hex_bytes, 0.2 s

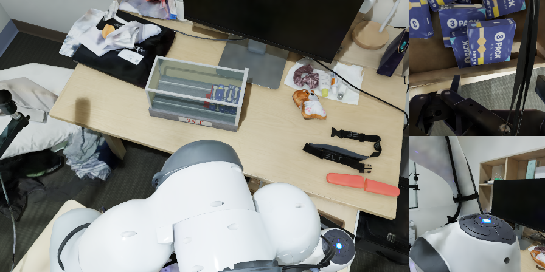R 281 1068 103, 5 100 1, 84 -4 -54, 88. Camera 1122, 0 90 43, 100 0 0

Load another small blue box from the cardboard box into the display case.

7D98178368007E880C000
